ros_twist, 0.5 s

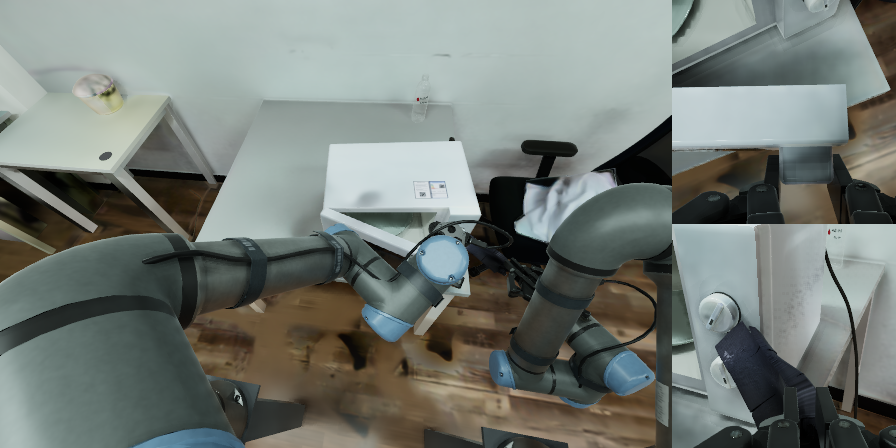R 461 -356 185, 86 41 -31, 43 -90 1, 12. L 388 -136 229, 35 -13 -93, -34 -94 0, 28. Camera 68 3 919, 53 15 -83, 16 -98 -8

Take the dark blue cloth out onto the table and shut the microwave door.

right_twist: {linear: {x: 0.000, y: 0.000, z: 0.000}, angular: {x: 0.00, y: 0.00, z: 0.00}}
right_gripper: {position: 0.000}
left_twist: {linear: {x: 0.049, y: -0.021, z: 0.000}, angular: {x: 0.00, y: 0.00, z: 0.16}}
left_gripper: {position: 0.000}
